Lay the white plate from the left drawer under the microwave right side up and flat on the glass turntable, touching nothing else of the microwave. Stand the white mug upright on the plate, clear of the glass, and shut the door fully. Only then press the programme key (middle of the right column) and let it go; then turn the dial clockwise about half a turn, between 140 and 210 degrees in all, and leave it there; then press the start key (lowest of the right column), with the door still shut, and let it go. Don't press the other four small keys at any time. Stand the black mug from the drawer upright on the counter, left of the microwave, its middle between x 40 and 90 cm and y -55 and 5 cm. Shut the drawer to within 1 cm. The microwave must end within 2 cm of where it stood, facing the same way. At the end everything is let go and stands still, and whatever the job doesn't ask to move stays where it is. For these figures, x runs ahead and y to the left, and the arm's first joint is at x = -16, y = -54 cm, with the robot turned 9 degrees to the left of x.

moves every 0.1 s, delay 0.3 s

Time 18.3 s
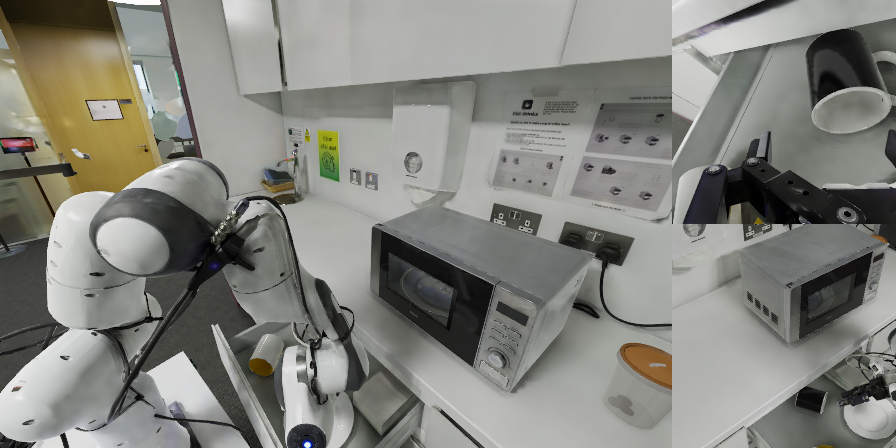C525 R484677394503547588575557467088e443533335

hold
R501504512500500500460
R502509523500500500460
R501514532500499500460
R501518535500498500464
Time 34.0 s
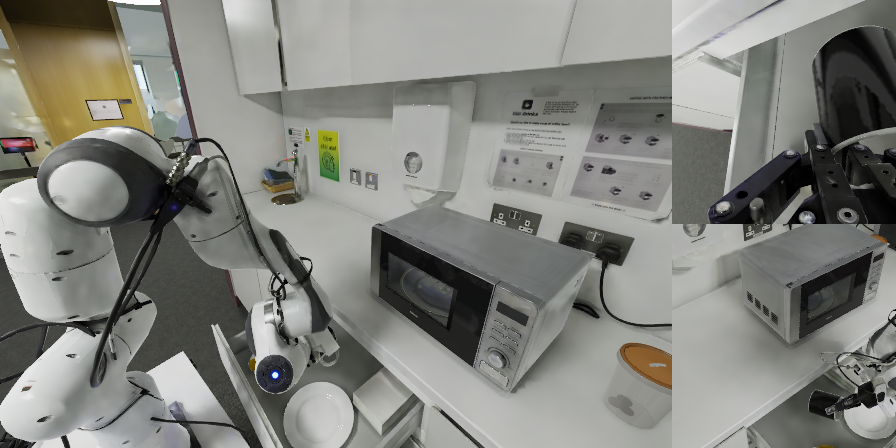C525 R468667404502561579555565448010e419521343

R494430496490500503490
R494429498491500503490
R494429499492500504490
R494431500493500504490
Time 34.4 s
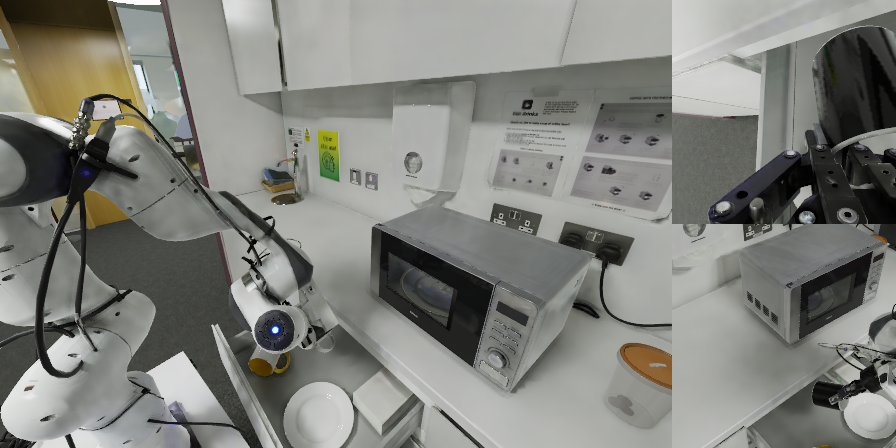C525 R467650403498568573552563442010e394516341

R496451499495500503490
R499470498497500502490
R501488497
R502497496
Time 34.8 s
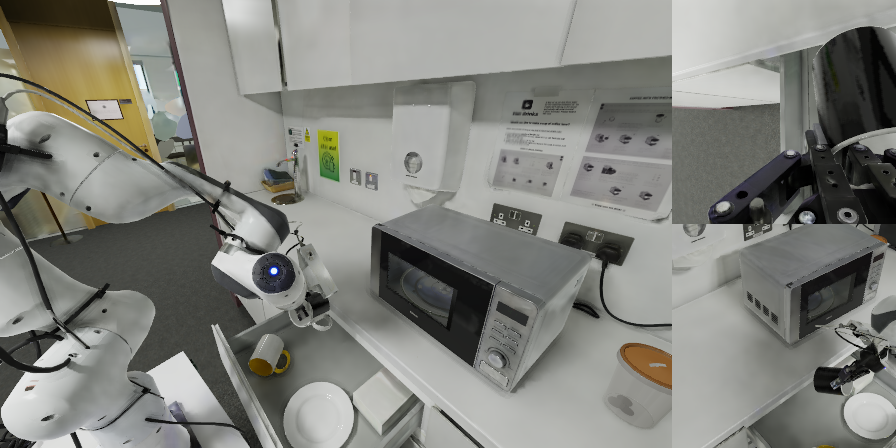C525 R465628404496575566550559436010e370518338

R502501496
R502501497
R503500498
R503500500
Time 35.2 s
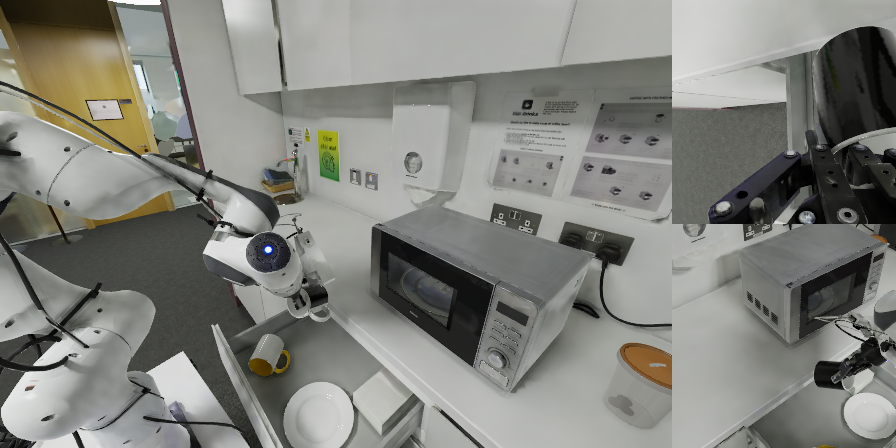C525 R465624404496575566549559435010e365520338

R503499502
R503499503
R503499503
R502500502
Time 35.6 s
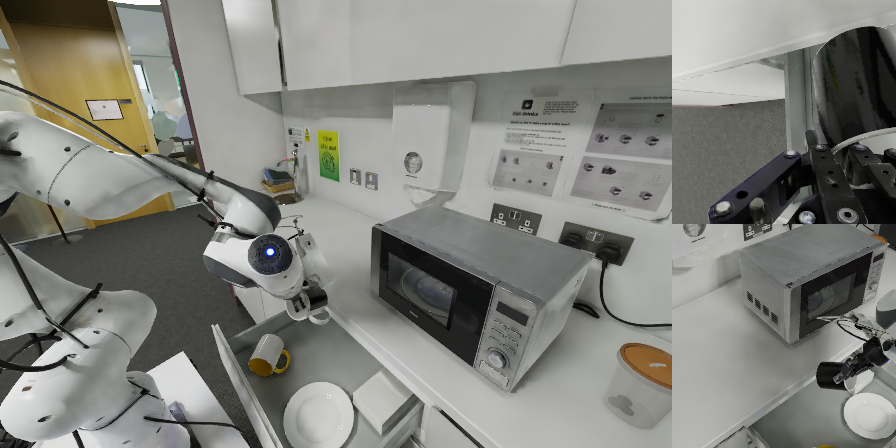C525 R465625403495576565548559435010e365520339

hold
hold
hold
hold
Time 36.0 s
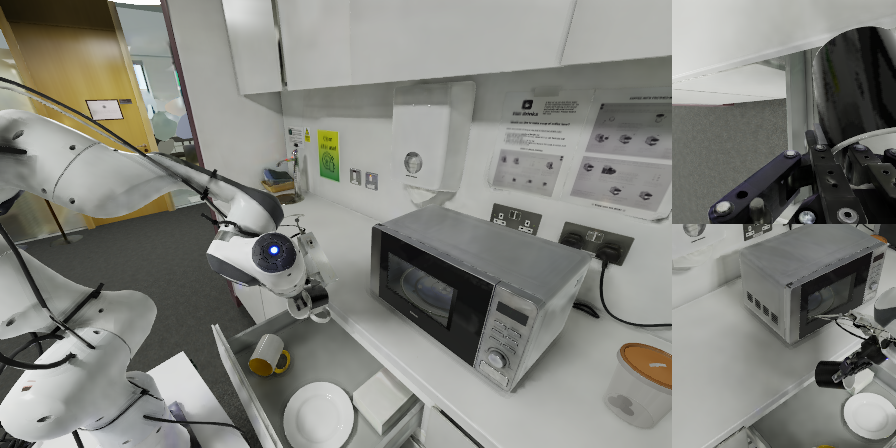C525 R466624403494575565548559436010e366519339

hold
R501497503496493496490
R502495507492487494490
R504492512489482493490
R505490515488480493490
R506491516488479493490
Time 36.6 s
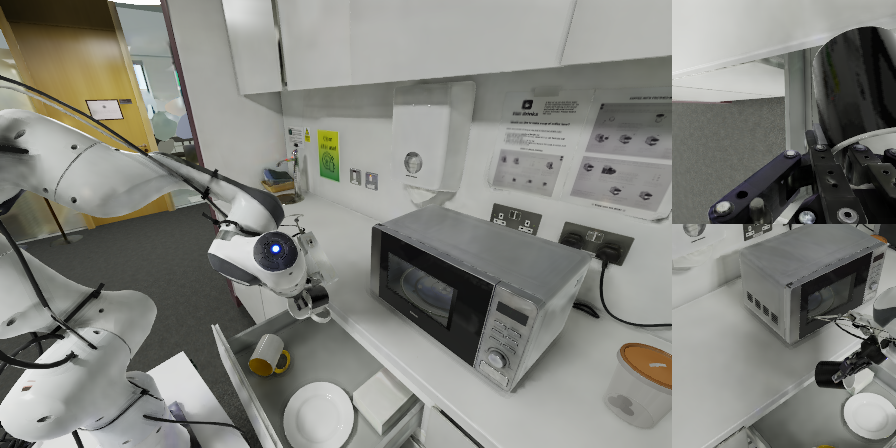C525 R466625403494577564552557436010e367519339

R506492516488479493490
R507492516487478493490
R507492516487478493490
R507491517487478493490
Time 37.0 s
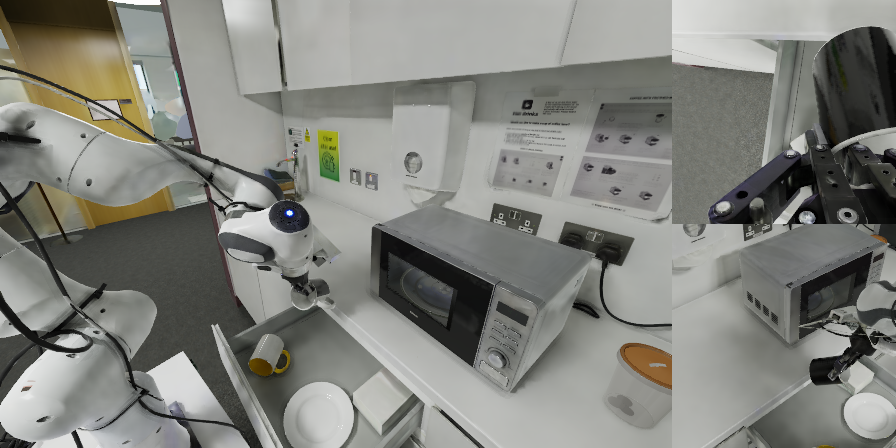C525 R467622407488586549571542443010e370519341

R507491517488478493490
R507490517488478493490
R506490517488478493490
R506490517488478493490
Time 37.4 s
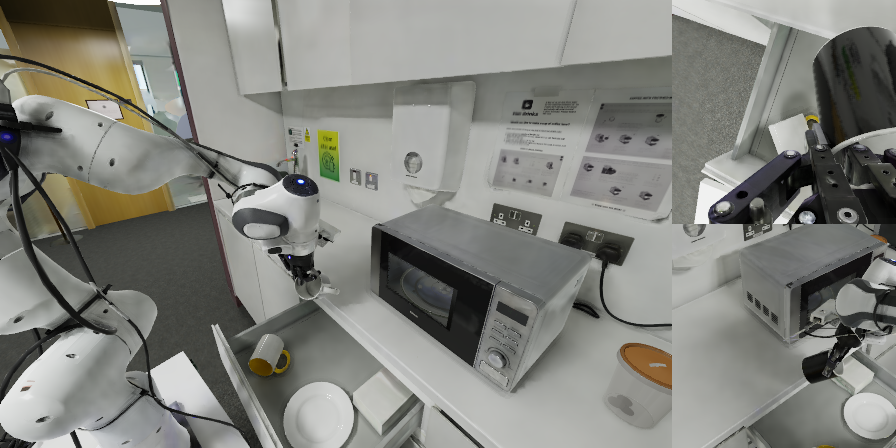C525 R468620410487593535584529454010e373518343

R506490518488478493490
R506490518487478494490
R506490518487477494490
R507490519487477494490
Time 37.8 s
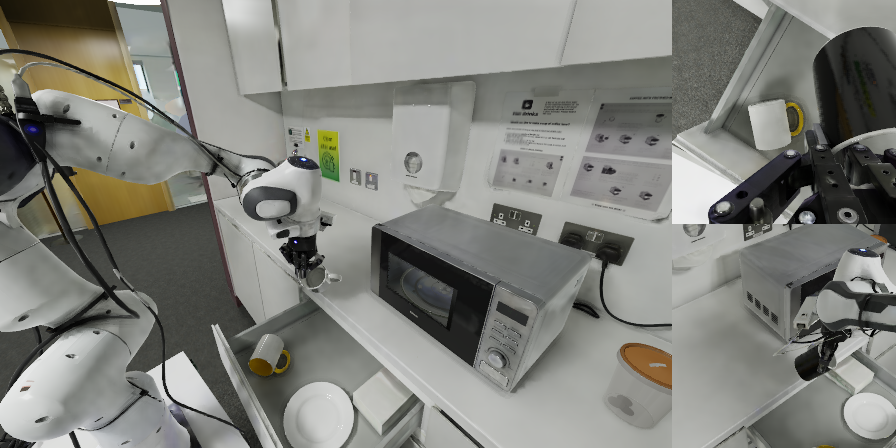C525 R470617414489598516595515473010e378517345

R507490519488477493490
R506490519488477493490
R506489519488477493490
R505489519487477494490
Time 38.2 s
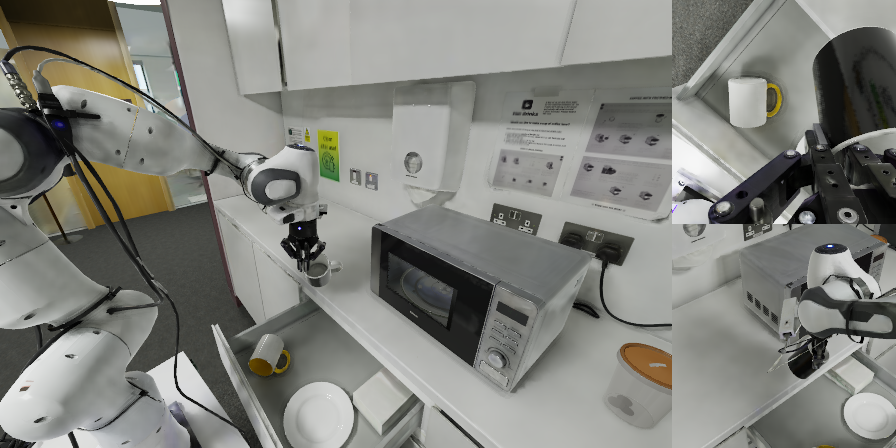C525 R472614417495600501599506491010e382517347

R505489520487477494490
R505489520487477494490
R505490521488477494490
R504490521488477494490
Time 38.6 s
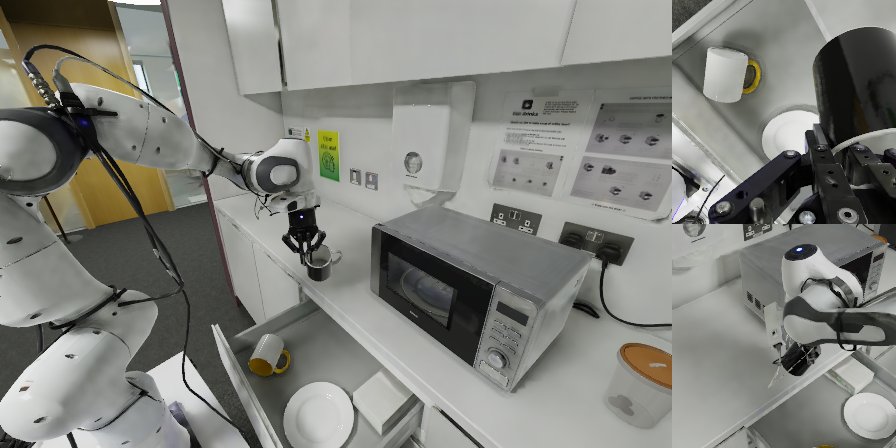C525 R474612420504599487599497513010e387517349

R503490521487477494490
R502490522487477494490
R501490522487476494490
R501490523487476494490
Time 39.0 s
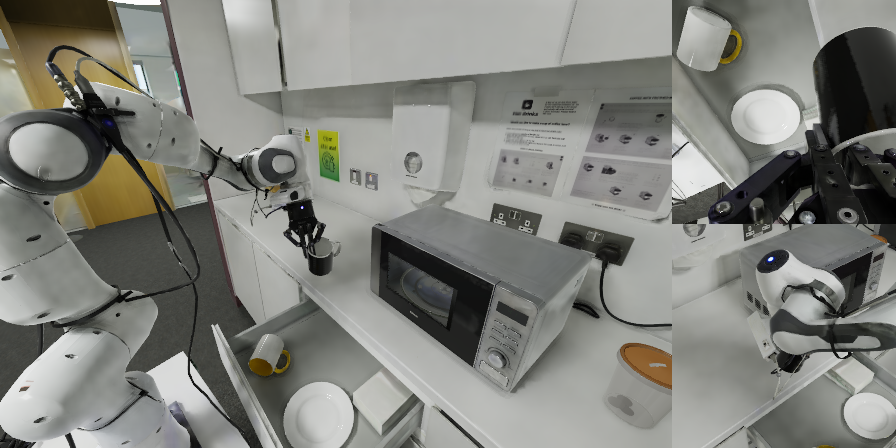C525 R477608424516595475593493535010e392517350

R500490523487476494490
R500493525486476493490
R500495527486476494490
R502509532489480495490
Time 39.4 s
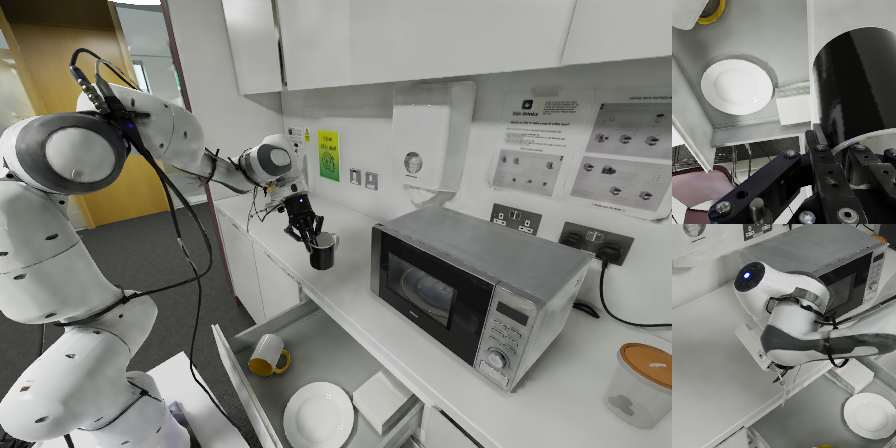C525 R480605428530589467583492556010e397517352

R504521537492484497490
R505528537494488499490
R505536538497493501490
R505540540499496502490
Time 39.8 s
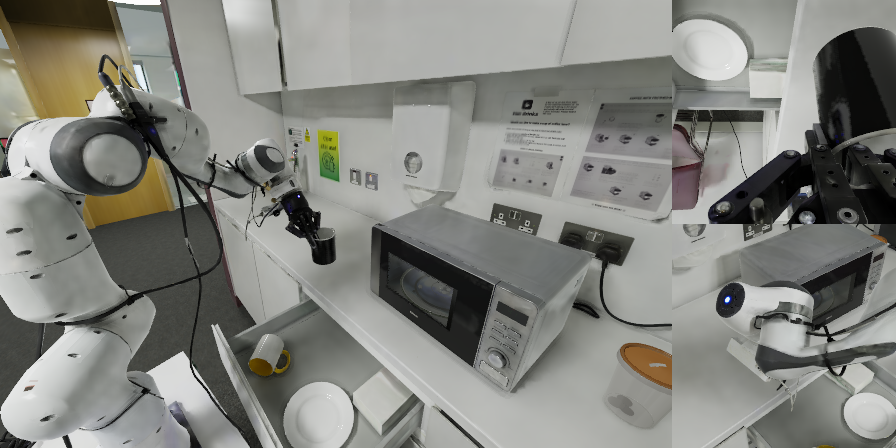C525 R482604433545581463569495572010e403518353

R503537537
R502537537
R500533534
R498529532
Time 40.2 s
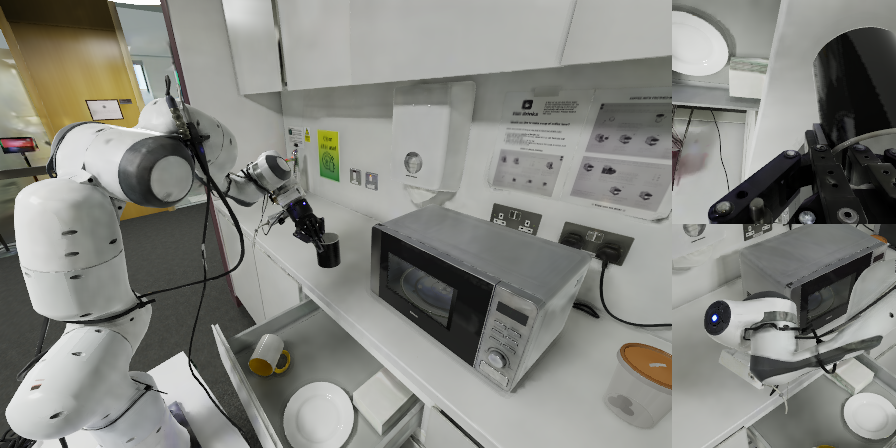C525 R486612440549579463563497577010e417523357

R496524529
R493516524
R492513521
R491511518
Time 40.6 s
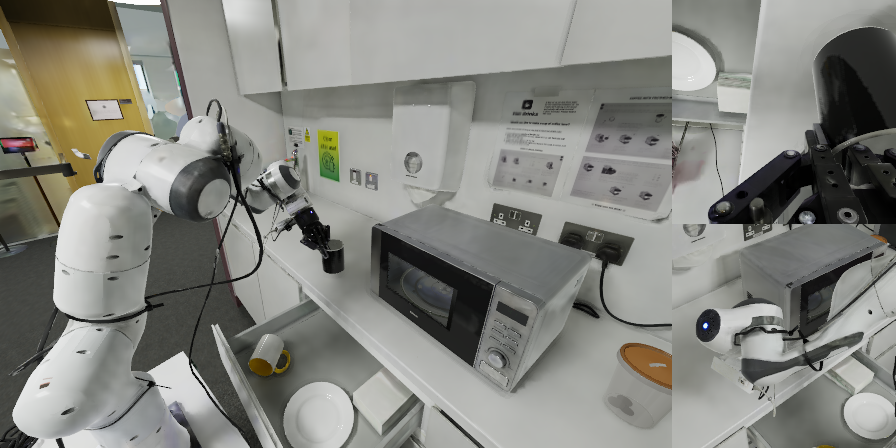C525 R490623447547580463563498577010e428529363

R491510517
R490510515
R490508514
R489508513
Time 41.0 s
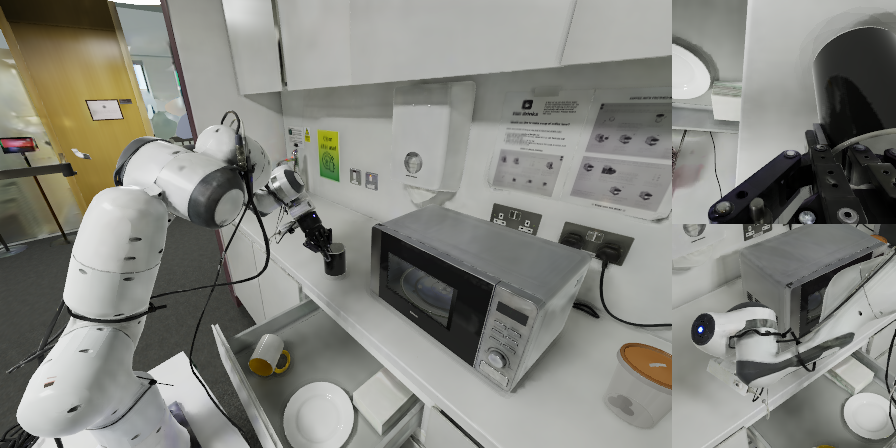C525 R491627450546581463564499577010e431533366

R489508512
R488509511
R488507511
R488505511
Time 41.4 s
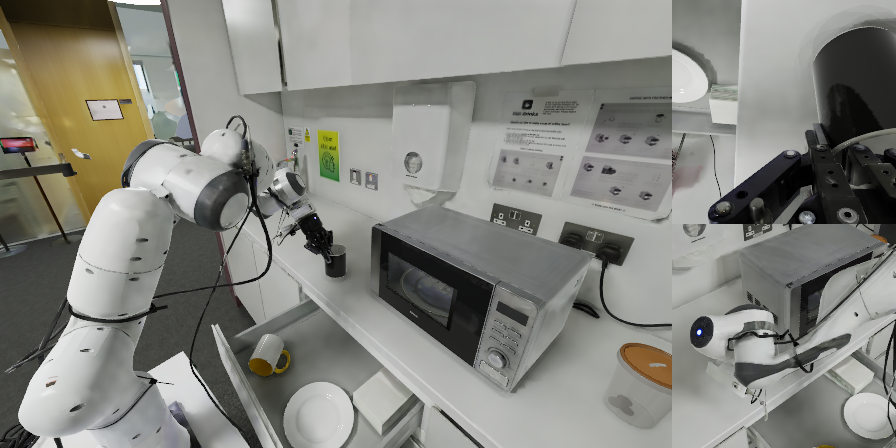C525 R492629451546581463564499577010e433534367

R488502511
R488501512
R490501510
R493500507
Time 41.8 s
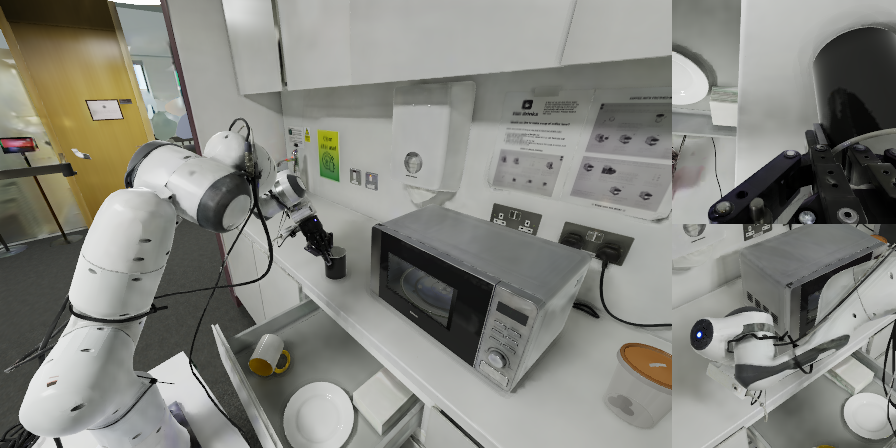C525 R491631451546580463564499577010e433535367

R498500503
hold
R503499498
R502500499
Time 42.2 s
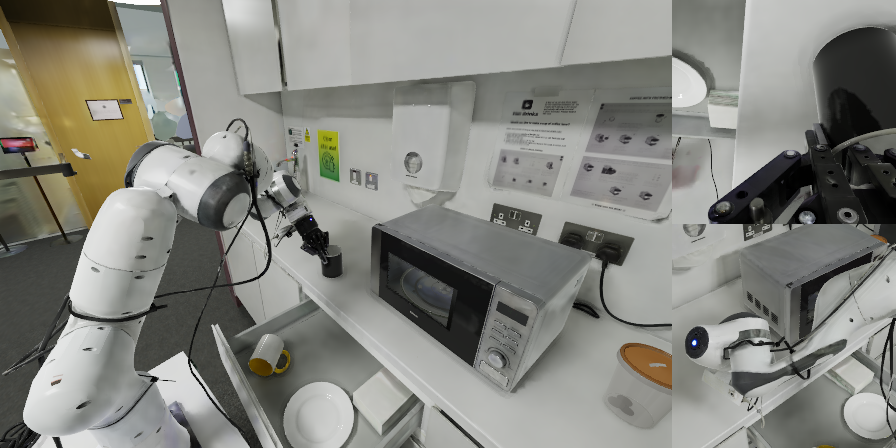C525 R488631454548580464562498578010e432535369

hold
hold
hold
R499500500500500501530
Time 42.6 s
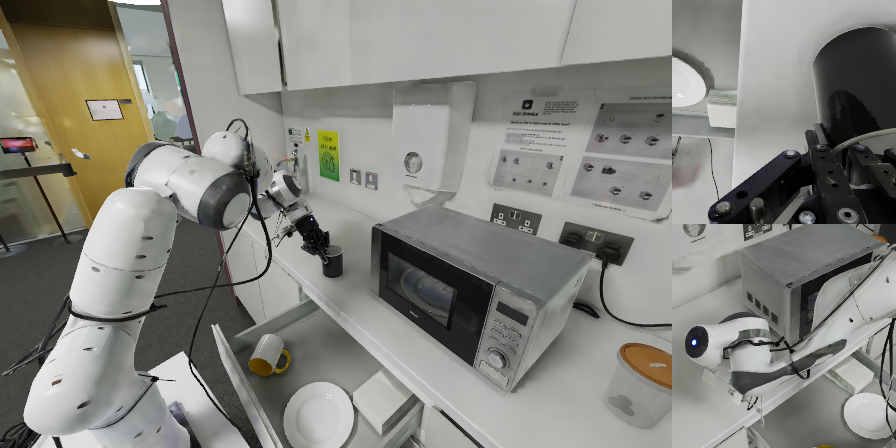C525 R489631454548580463563498578010e432535369

R499500500500500501530
R499500500500500501529
R498501499500500501520
R490491503499500501511
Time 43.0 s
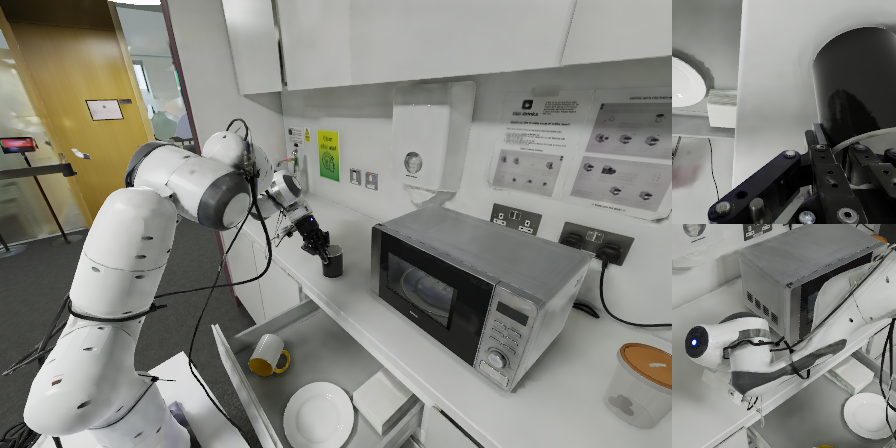C525 R489631454548580464563498578015e432535369

R484480508
R476461509
R469446508
R462453494
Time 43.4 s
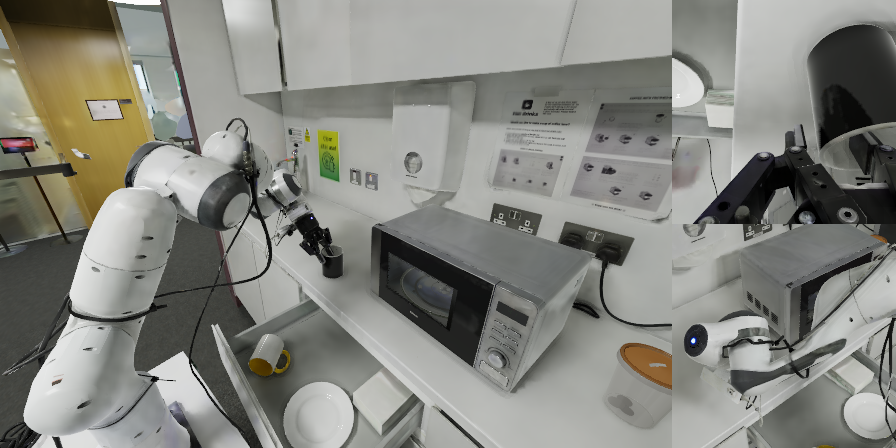C525 R489629455548580464563497578040e431535369

R458465481
R457480469
R466491467
R467495462
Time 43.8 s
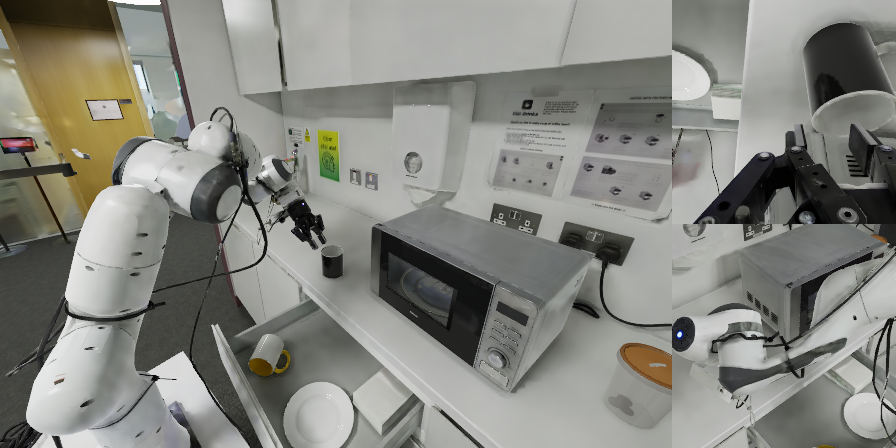C525 R481617459549580465563496578040e427532369

R467497460
R463497459
R470497465
R466484461
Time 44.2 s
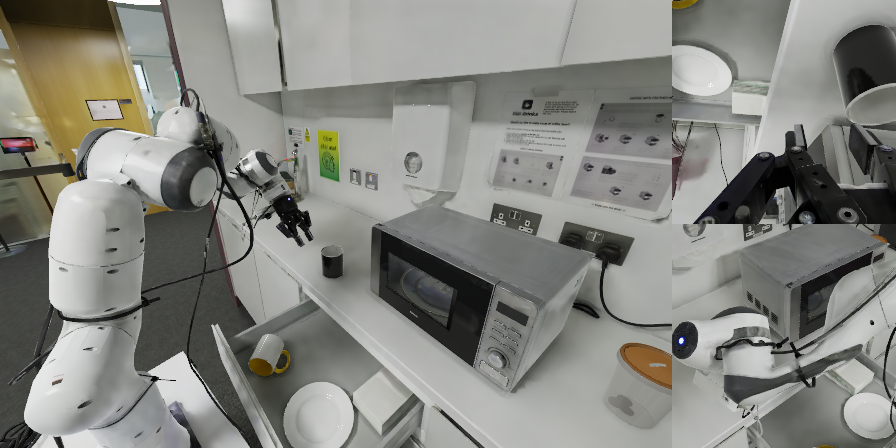C525 R470612453548580463563498578040e418526364

R461472458
R464452460
R471435464
R483449473
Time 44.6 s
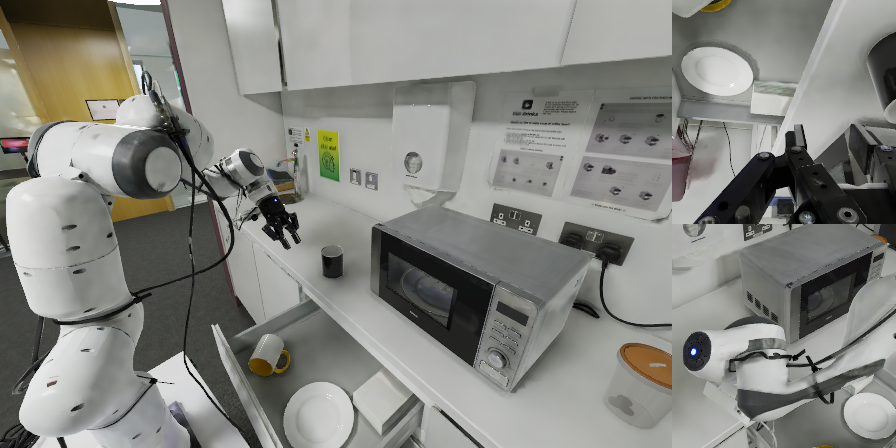C525 R460610445547580463563499577040e405520358

R492469479
R497491484
R500504487
R501508490499501504500
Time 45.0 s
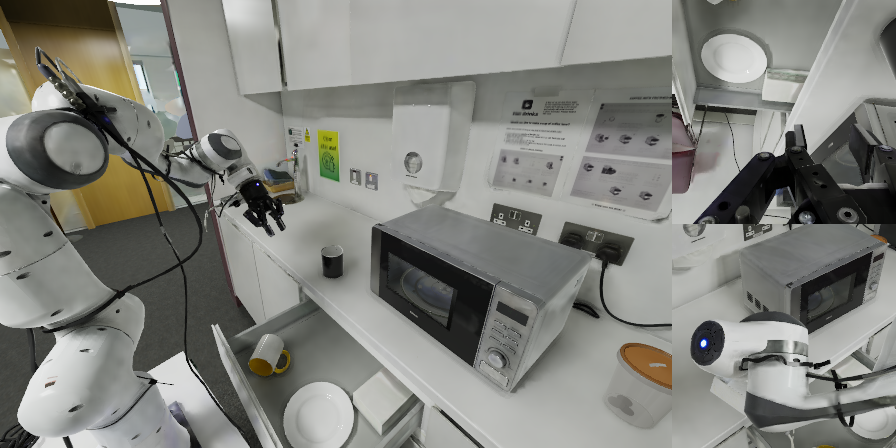C525 R451591438550579465562496579040e385517350

R500507492500501504500
R500505495
R499502497
hold
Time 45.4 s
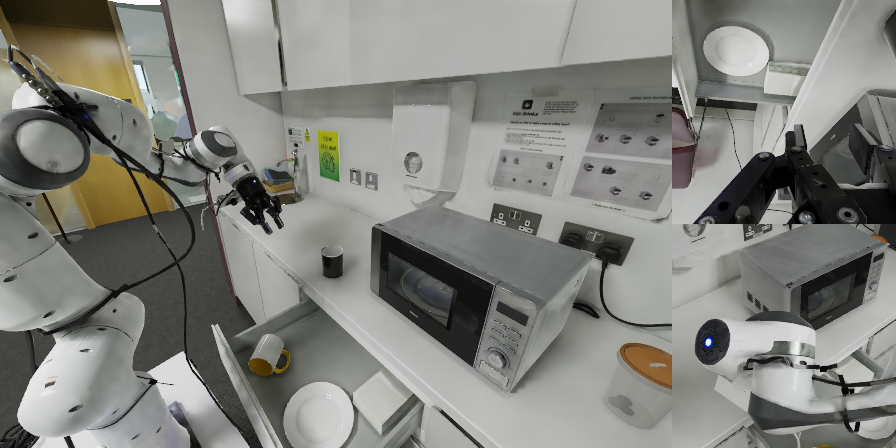C525 R451592436549579464562497578040e381517349

hold
hold
hold
hold
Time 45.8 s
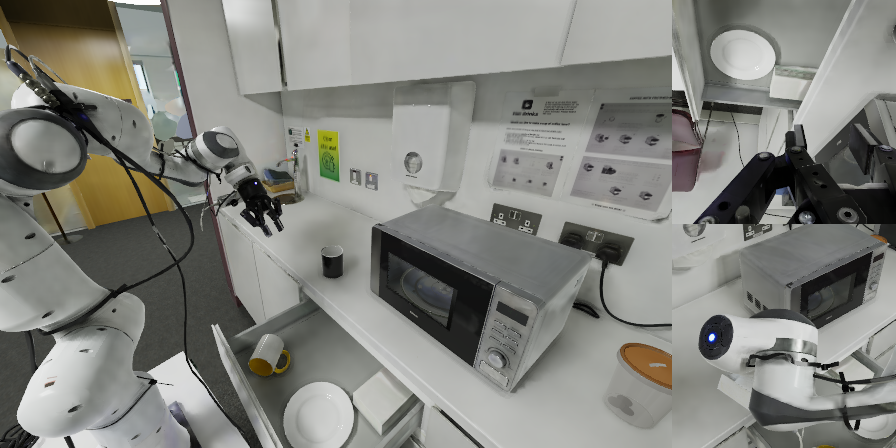C525 R451593434547580463563499578040e380517348

hold
hold
hold
hold
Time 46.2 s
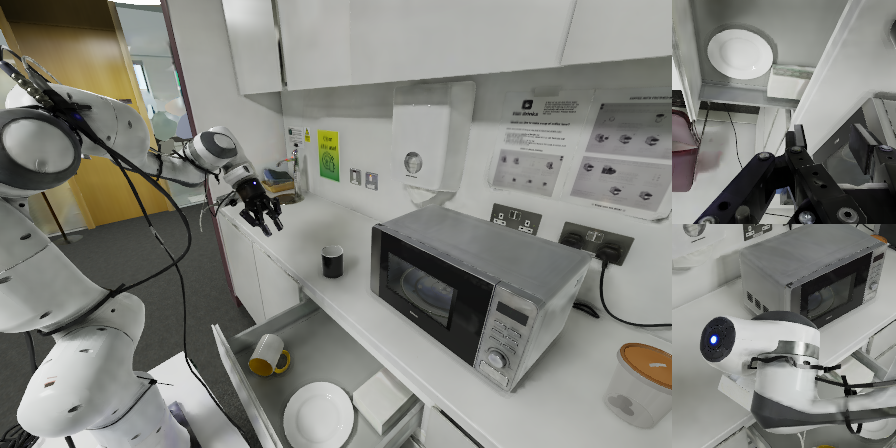C525 R451592434548580464562498578040e379517348

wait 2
R510503492500495507460
R520505483500490513460
R530506473501487517463
R532506468501485519473
R530507466501484519482
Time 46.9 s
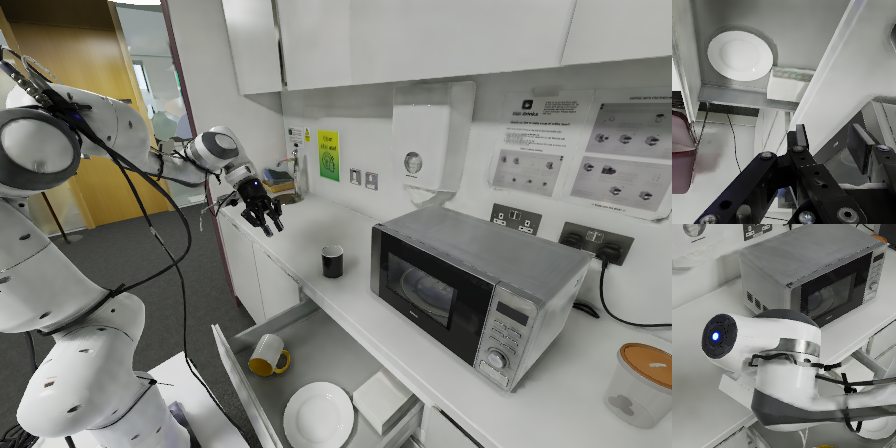C525 R453594434544583466559501580028e379517347

R527508467501483519491
R526509468502482519500
R526511469504481518500
R517509478503486513500
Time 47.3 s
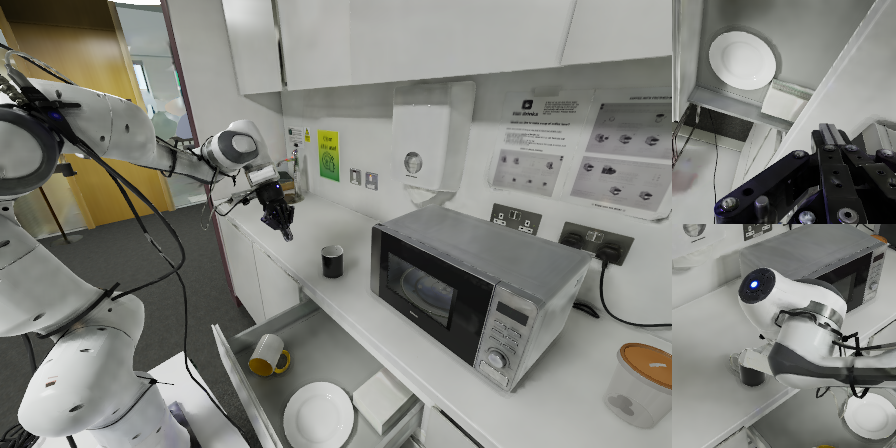C525 R465595424530591473546511588000e378517343

R518510478504486511500
R518510478506485511500
R515510481505487509500
R519510477506486510500
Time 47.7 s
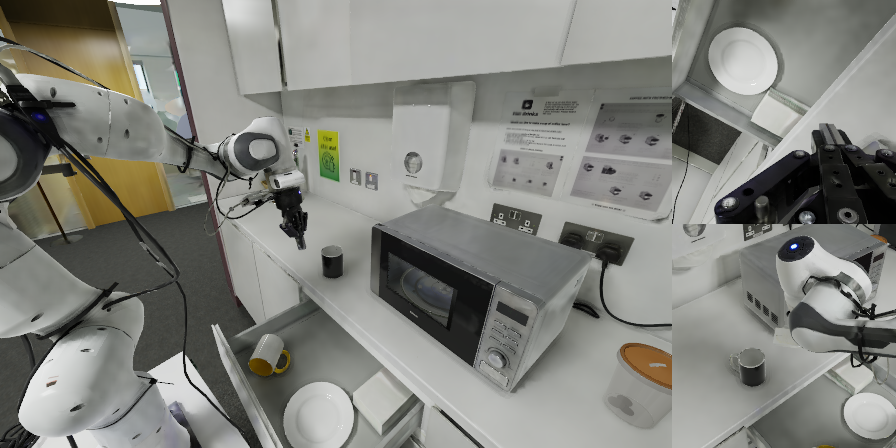C525 R474597416520596481531513594000e380516341

R521511476507485510500
R518511480506487509500
R521512479507487508500
R524514479508486508500
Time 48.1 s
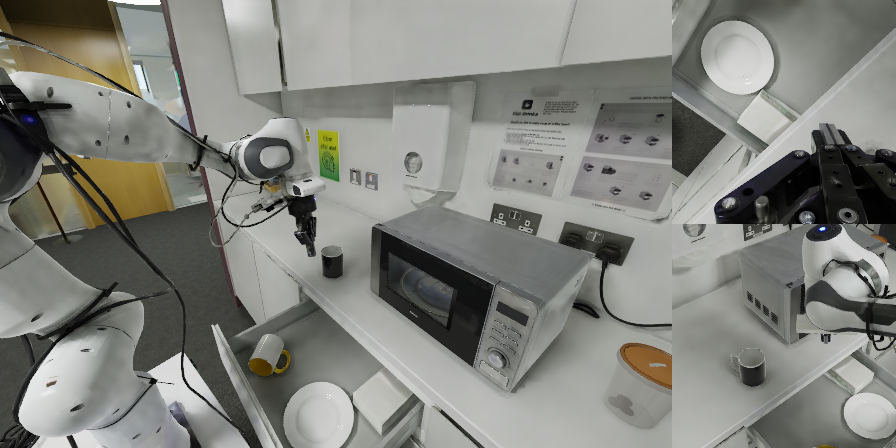C525 R481599409512599490516508598000e381516339

R524514481508486507500
R528516478509486506500
R530516477510486505500
R528516479510487504500
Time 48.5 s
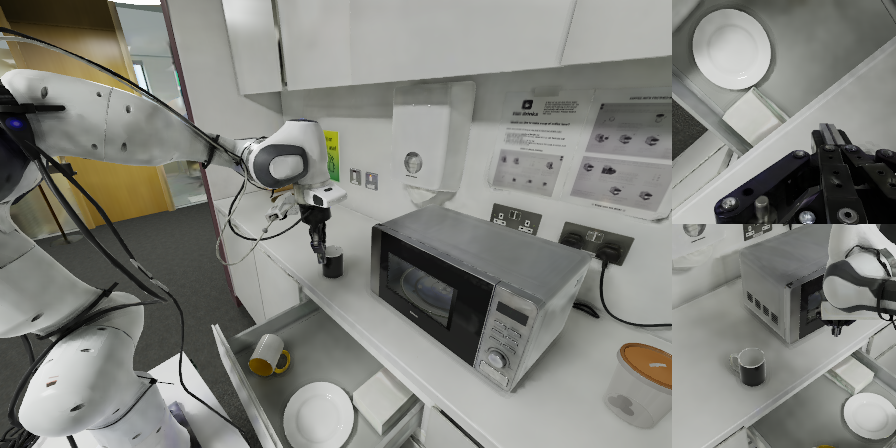C525 R489600402506600500502500600000e384516337

R530517478510487502500
R531517477511486501500
R530517478510487500500
R532517477510487499500
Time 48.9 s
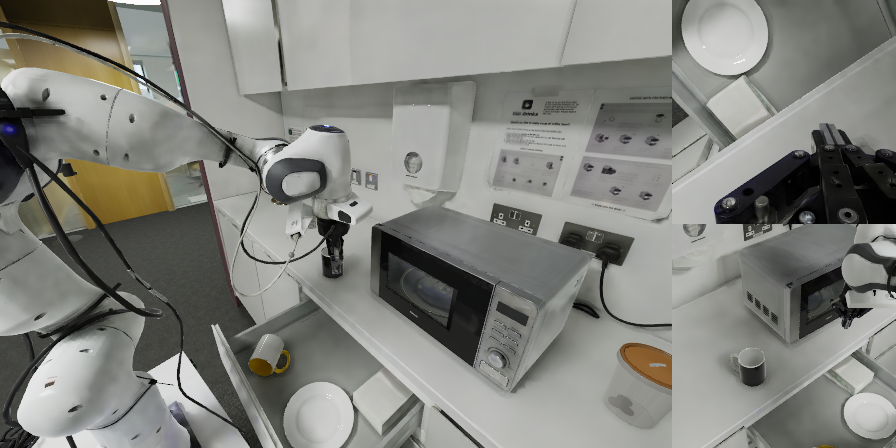C525 R499602393502599514487486598000e388515335

R533517477510488497500
R534517477510488496500
R536517477510489494500
R537517477509489493500
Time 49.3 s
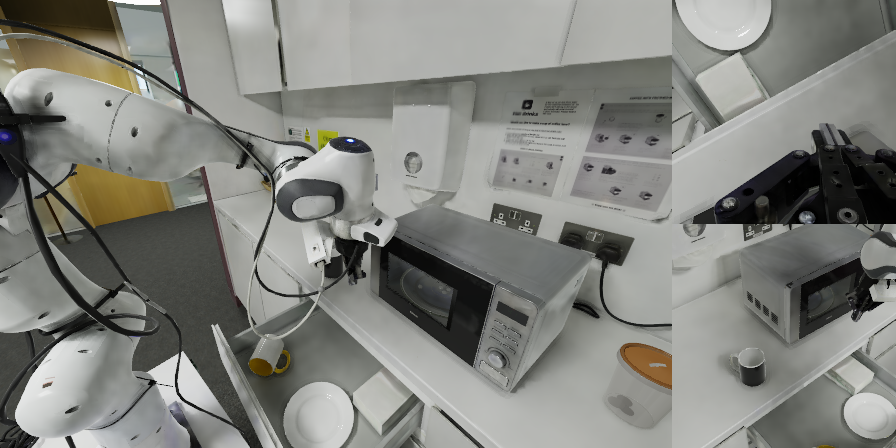C525 R509604384503596527474474593000e393515334

R538517477509489492500
R539517477508490491500
R541516477507491490500
R541516477505491489500
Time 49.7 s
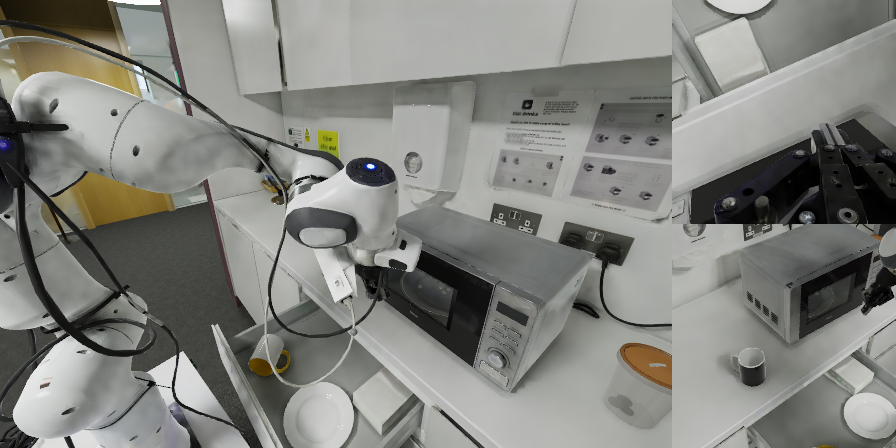C525 R518606376508592538464467587000e397515334

R532515486503493493500
R532515486502494492500
R535515485502494490500
R539516481502494487500
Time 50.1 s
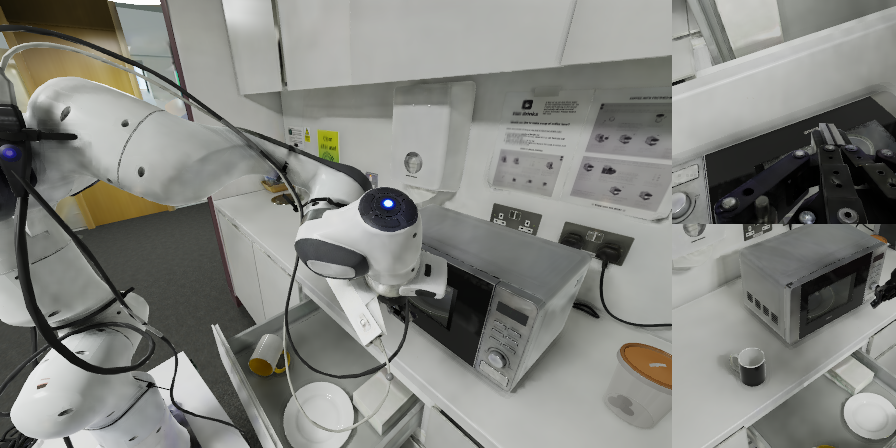C525 R529609366516587546453465581000e403516333

R530515486501495491500
R531516485499496491500
R535515485498496490500
R540516482498496487500
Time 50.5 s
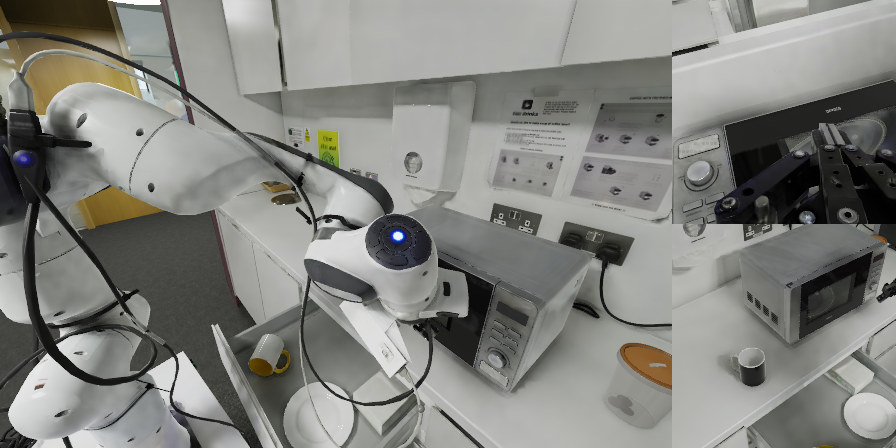C525 R537610359526583550446469578000e408517333

R532515487499497491500
R533518485497497490500
R536518484496498489500
R541518482495498487500
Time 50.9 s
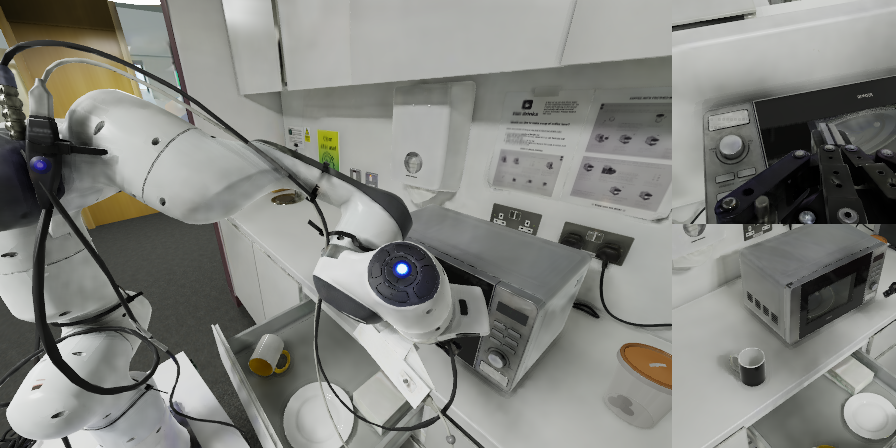C525 R546612351536579550441477577000e413518334

R532516489496498491500
R533524492497498491500
R534531495498498490500
R536536496498498489500
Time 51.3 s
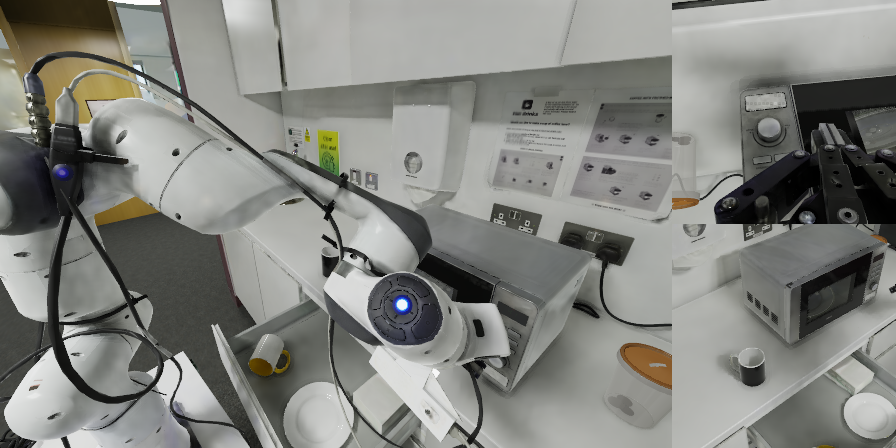C525 R555614343546575548439488578000e418519334

R533546502500498490500
R530552509502498492500
R526550513503498494500
R527549518503497495500
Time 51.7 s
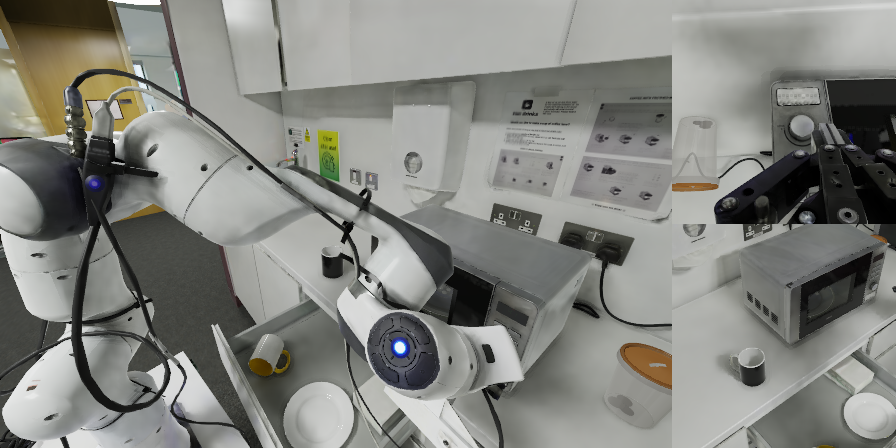C525 R562619338556569547438497579000e425522334

R528546521503497495500
R525536522503497496500
R527529525503497498500
R528522526502497499500
